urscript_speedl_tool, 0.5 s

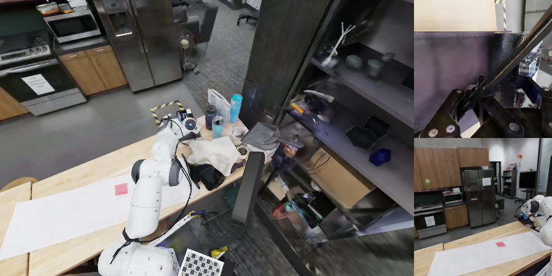R -156 1065 881, -17 74 65, -18 -67 72, 58. Camera 1116, 0 82 57, 100 0 0

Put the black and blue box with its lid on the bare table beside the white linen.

speedl(in_tool([0.001, 0.020, 0.019, -0.16, 0.01, -0.01]), a=5)
rq_move(103)
